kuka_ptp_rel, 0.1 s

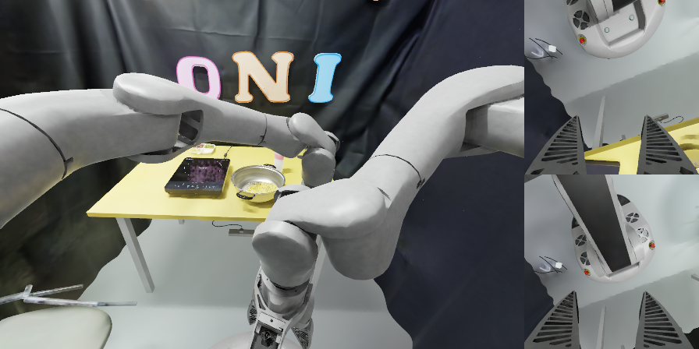R joints 31 -23 -113 -155 6 -64 66, 96 -33 147, 11 -5 -99, 40 92 0, 107. L joints -25 -1 108 -71 22 -35 -58, 374 -152 145, 25 -11 -96, 40 92 0, 107. Base. Camera -119 27 654, 86 -4 -51, -3 -100 4

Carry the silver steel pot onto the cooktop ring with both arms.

R: PTP_REL {A1 0.00, A2 0.00, A3 0.00, A4 0.00, A5 0.05, A6 0.00, A7 -0.01}
R: GRIP(108.0)
L: GRIP(108.5)
SET_base({forward 1.0, left 0.0, turn_left 0.03})
